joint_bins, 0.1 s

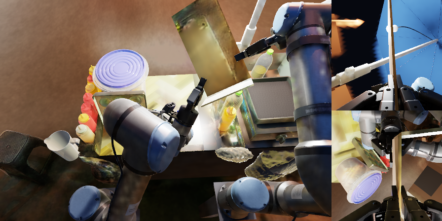R joints -98 -84 -84 -123 147 121, 388 -263 509, -8 85 -51, -59 37 71, 5. L joints -129 -127 -114 105 92 -87, 359 -151 427, 58 -42 70, -59 38 71, 5. Camera -85 -7 984, 51 0 -86, -5 -100 -2

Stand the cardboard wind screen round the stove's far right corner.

128 128 128 128 128 128 1 128 128 128 128 128 128 87
